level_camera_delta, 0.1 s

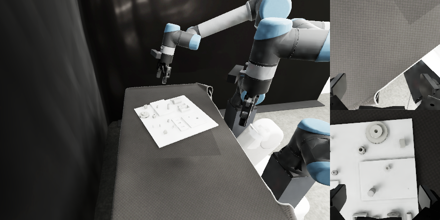R -27 479 997, -23 97 -12, -38 2 92, 85. L 274 384 503, 0 100 0, 54 0 84, 85. Camera 696, 0 57 82, 100 1 0

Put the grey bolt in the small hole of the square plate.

R485512498501490503500 L500500500
